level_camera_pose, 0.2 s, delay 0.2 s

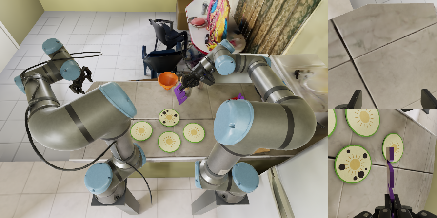R 108 741 655, -62 77 -17, -74 -64 -21, 6. L -422 764 677, 10 98 16, 35 -18 92, 79. Camera 997, 1 82 57, 100 -1 0
R527685414438577483426436479006 L395691419510598516535482592079

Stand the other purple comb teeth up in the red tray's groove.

R527685414438577483426436479000 L365689404500600500516500599080
